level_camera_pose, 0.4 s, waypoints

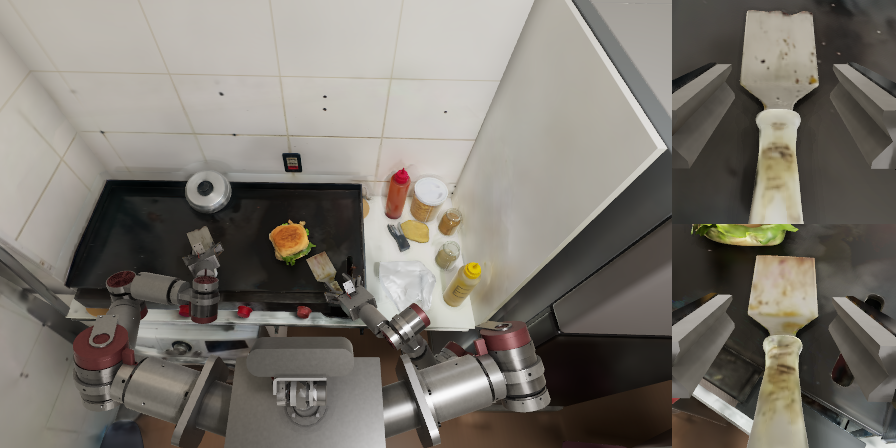R 9 1114 505, -38 60 70, 88 0 48, 55. L -448 1119 623, -34 67 66, 88 -1 47, 55. Camera 1383, 1 84 55, 100 -1 0
R502779376462560570588500548055 L388780406466567566588499547055

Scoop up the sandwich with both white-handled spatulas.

R501795380463560571588500547054 L387793405462560570588499548054
